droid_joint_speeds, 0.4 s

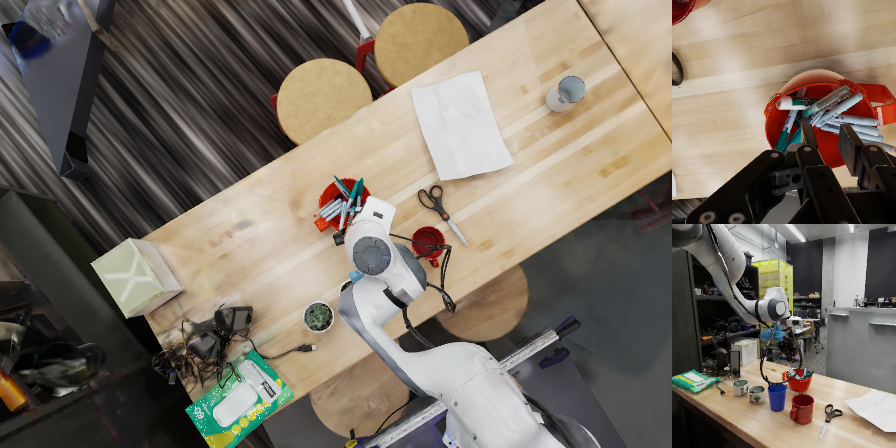R joints 9 4 -10 -124 -10 141 19, 601 -28 179, 21 -13 -97, 24 97 -8, 25. Camera 544 82 1439, 7 -5 -100, -55 -83 0

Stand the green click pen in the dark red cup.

[-0.16, 0.31, 0.07, 0.38, 0.31, -0.01, -0.65, 0.72]
